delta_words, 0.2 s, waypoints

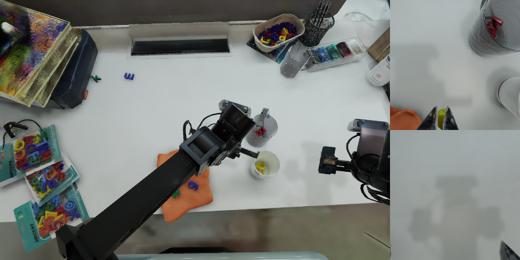R 361 588 163, 6 87 49, 99 0 -13, 88. L 87 626 219, 26 88 39, 90 -8 -42, 8. Camera 755, 0 93 37, 100 0 0

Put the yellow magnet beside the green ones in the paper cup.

R right 0 tipaway 0 close 1 L right 60 up 10 near 20 tipaway 3 cw 7 tipright 1 close 3
